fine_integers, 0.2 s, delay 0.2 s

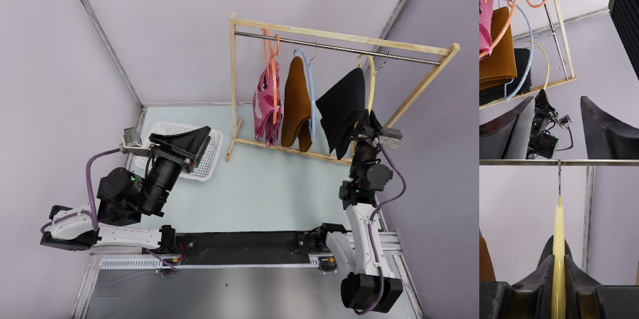R 289 -362 449, 80 -19 56, -23 -97 0, 11. L 143 106 545, 90 -39 18, -25 -13 96, 46. Camera -166 25 958, 51 0 -86, -1 -100 0
28899,-36226,44889,13690,-1607,25908,1053,14284,10581,54538,13252,6807,11421,4639

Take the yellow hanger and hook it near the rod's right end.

28669,-35856,45480,15111,-1814,24860,0,14285,10575,54529,13266,6797,11427,4556
